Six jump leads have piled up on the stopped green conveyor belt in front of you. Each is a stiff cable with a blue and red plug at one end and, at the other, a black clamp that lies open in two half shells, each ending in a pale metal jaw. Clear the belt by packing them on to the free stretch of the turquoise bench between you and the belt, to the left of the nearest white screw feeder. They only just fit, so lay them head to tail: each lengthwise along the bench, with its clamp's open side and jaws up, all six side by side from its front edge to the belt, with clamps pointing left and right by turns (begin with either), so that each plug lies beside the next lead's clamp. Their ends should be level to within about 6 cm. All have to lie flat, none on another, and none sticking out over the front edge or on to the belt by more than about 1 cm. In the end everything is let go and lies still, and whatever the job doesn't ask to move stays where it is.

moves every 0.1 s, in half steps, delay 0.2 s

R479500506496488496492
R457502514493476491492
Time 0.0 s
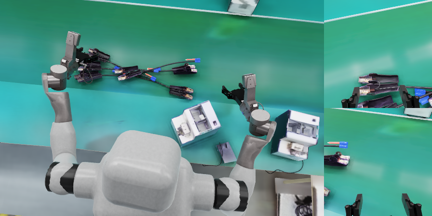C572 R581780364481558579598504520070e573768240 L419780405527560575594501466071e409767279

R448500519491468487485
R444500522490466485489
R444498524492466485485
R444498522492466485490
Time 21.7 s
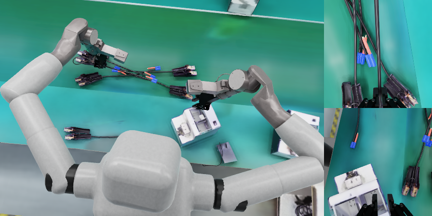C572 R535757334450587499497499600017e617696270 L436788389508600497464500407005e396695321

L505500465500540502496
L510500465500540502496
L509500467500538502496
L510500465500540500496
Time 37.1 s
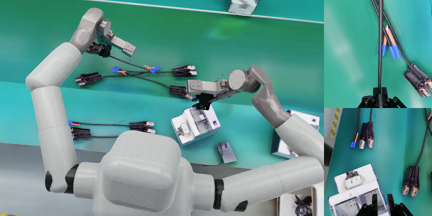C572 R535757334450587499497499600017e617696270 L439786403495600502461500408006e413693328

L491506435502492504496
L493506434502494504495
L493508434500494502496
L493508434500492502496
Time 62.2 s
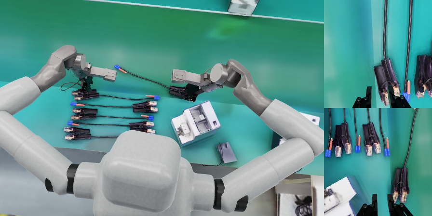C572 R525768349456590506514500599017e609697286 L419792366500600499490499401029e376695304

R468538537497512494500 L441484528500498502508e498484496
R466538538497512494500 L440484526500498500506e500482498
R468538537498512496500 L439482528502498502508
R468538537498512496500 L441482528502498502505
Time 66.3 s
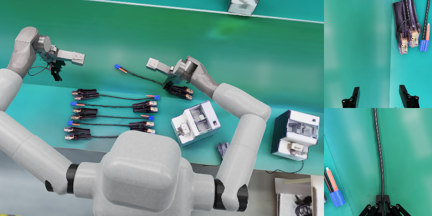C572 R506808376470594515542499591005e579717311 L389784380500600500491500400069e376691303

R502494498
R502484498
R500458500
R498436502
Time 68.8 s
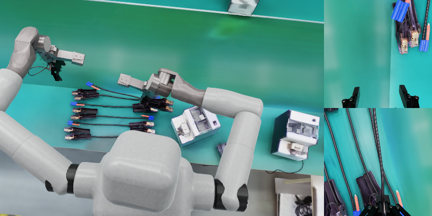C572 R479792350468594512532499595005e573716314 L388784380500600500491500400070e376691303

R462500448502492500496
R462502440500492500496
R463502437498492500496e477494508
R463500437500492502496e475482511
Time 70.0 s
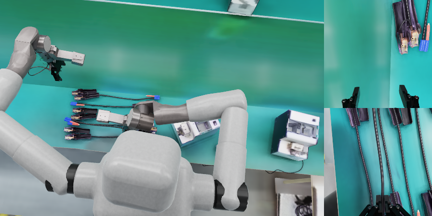C572 R461793316467594509520497598005e561714318 L388784380500600500491500400070e376691303

R483520433498492500496e468510501
R484528443498492500496e472512501
R490532459500494500496
R491530469500496500496
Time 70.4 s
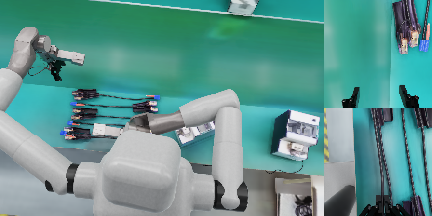C572 R458796304466594508515497599005e556716318 L388784380500600500491500400070e376691303

R494528481
R497524490
R500522496
R498518496
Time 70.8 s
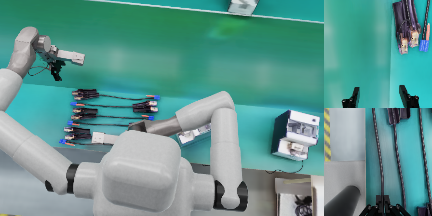C572 R457801299466594507513497599005e552719318 L388784380500600500491500400070e376691303

R498516496500498500496
R498508496
R498508498e503518494
R498512498e503522494
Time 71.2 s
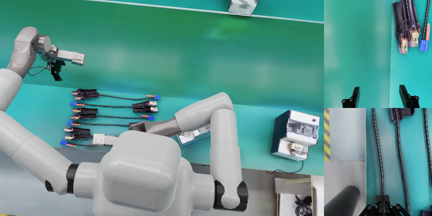C572 R457805298466594507512497599005e552721317 L388784380500600500491500400070e376691303

R500514498
R500508500500500500514
R500504502500500500514
R500502500500500500511
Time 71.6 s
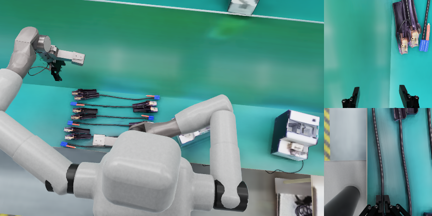C572 R457806298466594507511497599006e552723316 L388784380500600500491500400070e376691303

hold
hold
hold
hold
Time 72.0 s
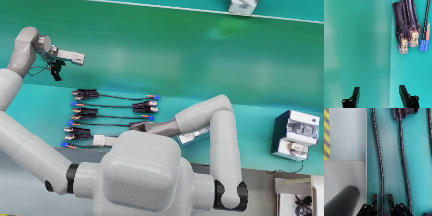C572 R457807298466594507511497599017e553722316 L388784380500600500491500400070e376691303

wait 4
R504458500
R510416499
R527390507502500504527
R548390513502500502527
R564398518502500502540
R566402519504500502530
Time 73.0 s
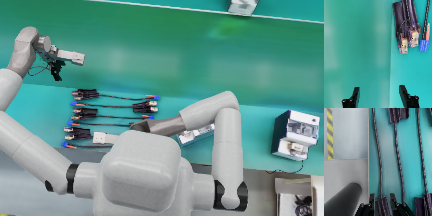C572 R461792297466594506512498599033e558716317 L388784380500600500491500400070e376691303

R572410517502500500519e579400484
R570414519504500502506e580396474
R542448520506500501500
R515480511
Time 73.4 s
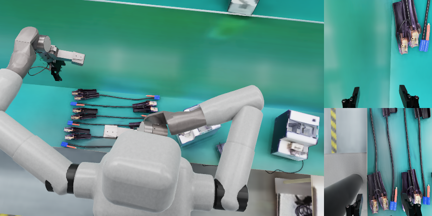C572 R474774299466594505512499599069e572702316 L388784380500600500491500400070e376691303

R502496502
hold
hold
hold
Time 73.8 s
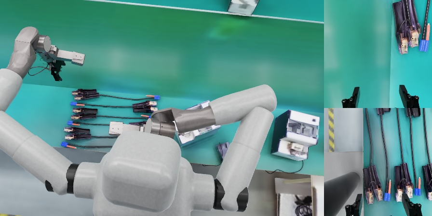C572 R478770301466594507512497599070e577695314 L388784380500600500491500400070e376691303

hold
hold
hold
hold
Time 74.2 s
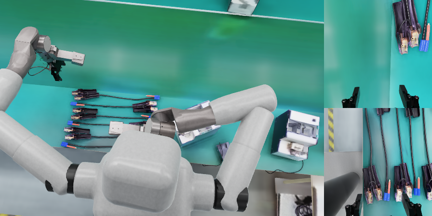C572 R478769301466594507512497599070e577695314 L388784380500600500491500400070e376691303

hold
hold
hold
hold
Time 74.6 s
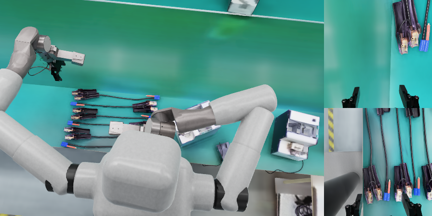C572 R478769301466594507512497599070e577695314 L388784380500600500491500400070e376691303

hold
hold
hold
hold
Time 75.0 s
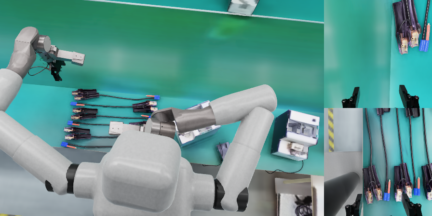C572 R478769301466594507512497599070e577695314 L388784380500600500491500400070e376691303

done
